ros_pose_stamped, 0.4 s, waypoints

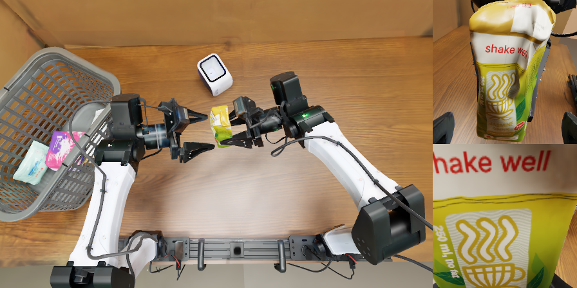R 277 41 265, -18 96 -22, 98 17 -7, 46. L 272 83 293, 19 -96 -22, -97 -21 12, 80. Camera 28 35 899, 33 3 -94, -1 -100 -4
right_pose: {position: {x: 0.2773, y: 0.0406, z: 0.2653}, orientation: {x: -0.519, y: -0.582, z: -0.384, w: 0.495}}
right_gripper: {position: 0.0462}
left_pose: {position: {x: 0.2717, y: 0.0825, z: 0.2932}, orientation: {x: 0.632, y: -0.459, z: 0.456, w: 0.426}}
left_gripper: {position: 0.0795}

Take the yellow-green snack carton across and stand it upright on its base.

right_pose: {position: {x: 0.3576, y: -0.0133, z: 0.1611}, orientation: {x: -0.610, y: -0.490, z: -0.470, w: 0.408}}
right_gripper: {position: 0.0420}
left_pose: {position: {x: 0.3425, y: 0.1521, z: 0.3252}, orientation: {x: 0.758, y: -0.366, z: 0.446, w: 0.304}}
left_gripper: {position: 0.0804}
